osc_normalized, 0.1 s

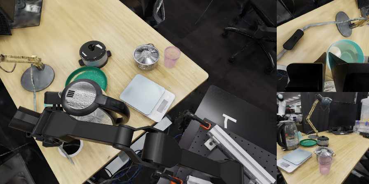R 547 322 72, 67 -3 -74, 58 -61 55, 4. Camera 169 228 698, 35 -29 -89, -64 -77 0

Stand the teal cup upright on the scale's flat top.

[0.002, 0.006, 0.031, 0.011, -0.009, -0.003, 1.00]
